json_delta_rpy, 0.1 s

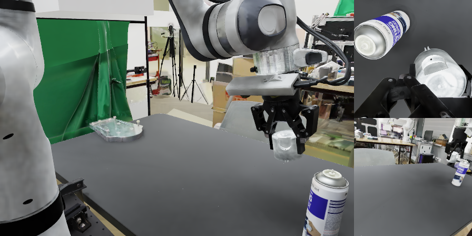R 485 -182 191, 13 -19 -97, 3 98 -18, 58. Camera -55 -416 436, 64 70 -31, 74 -67 0

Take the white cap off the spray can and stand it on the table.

{"arm": {"position": {"x": 4.0, "y": 7.9, "z": -11.8}, "rotation": {"roll": 1.4, "pitch": 0.9, "yaw": 0.0}, "grip": 0.20}}
